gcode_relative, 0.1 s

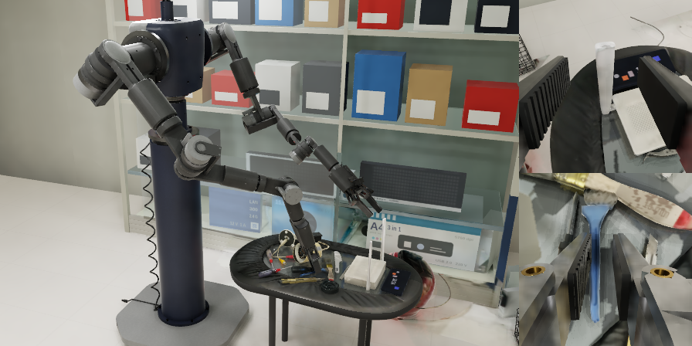R 582 -122 30, 27 22 -94, 64 -77 1, 15. L 739 36 193, 76 -32 -57, -39 -92 -1, 49. Camera 953 -1674 947, -33 88 -34, 94 35 0

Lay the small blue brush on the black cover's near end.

T1 G91 G1 X-0.6 Y-0.6 Z-1.5 A0.0 B0.0 C0.0 S17.3
T2 G91 G1 X0.0 Y0.0 Z0.0 A0.0 B0.0 C0.0 S50.6
